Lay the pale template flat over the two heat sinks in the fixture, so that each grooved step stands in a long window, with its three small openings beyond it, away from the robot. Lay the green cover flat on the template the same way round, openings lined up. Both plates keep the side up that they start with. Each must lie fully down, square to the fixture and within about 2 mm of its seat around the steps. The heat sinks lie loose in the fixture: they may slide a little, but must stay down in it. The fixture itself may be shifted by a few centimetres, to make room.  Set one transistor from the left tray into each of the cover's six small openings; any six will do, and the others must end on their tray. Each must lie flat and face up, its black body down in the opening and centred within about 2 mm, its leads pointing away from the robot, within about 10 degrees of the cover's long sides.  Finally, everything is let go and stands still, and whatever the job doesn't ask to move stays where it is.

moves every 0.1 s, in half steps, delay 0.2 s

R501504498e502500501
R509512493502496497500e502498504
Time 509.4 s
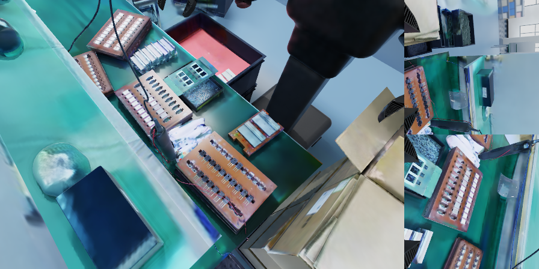C563 R472630438464556425410501544094e550644503 L596599295412526460458501591095e712624346

R516524489502490492500e506496510
R526538483504484489500e507492516
R535550481505482484500e511490521
R545558475504478481500e513486524
R555564474504476477500e516484528
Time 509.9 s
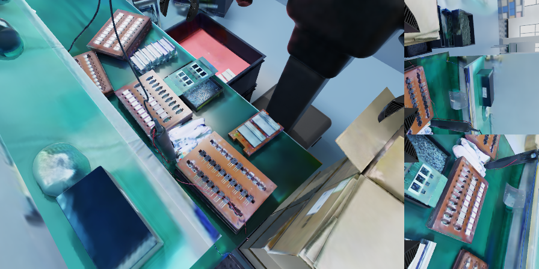C563 R478637435476560423407507535094e551642506 L596599295412526460458501591095e712624346

R567570477502474473500e517480531
R576570478500472469500e520478533
R583568482497474466500e519476535
R591562484495476465500e519472535
R595554489493480461500e521470536
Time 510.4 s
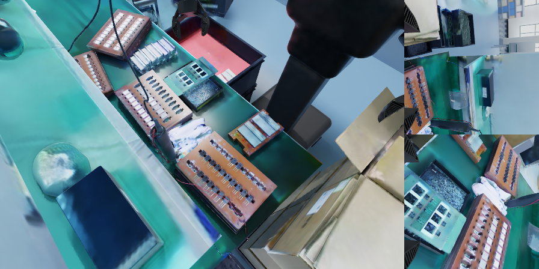C563 R496653427510561421406531512094e555637514 L596599295412526460458501591095e712624346

R598544491490482459500e518466536
R594532495487486455500e516464535
R589522499486492452500e515462534
R576514501485500454500e514460532
R565506504485504454500e512458530
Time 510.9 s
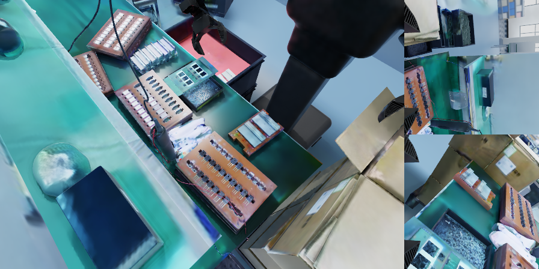C563 R520661424542540419423564493094e559629522 L596599295412526460458501591095e712624346

R550500506486510452500e510458527
R533498508488516453500e506460525
R517500510492520455500e506460522
R503502514493524456500e502460520
R489506514497528459500e501462517
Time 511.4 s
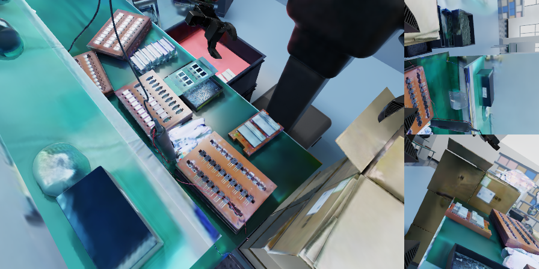C563 R531659425543510410454588488094e561619528 L596599295412526460458501591095e712624346

R480514518500528461500e501464514
R472520523502528466500e497468512
R469526526504530470500e498470511
R469530528506528471500e499472509
R472530528505524475500e496476507
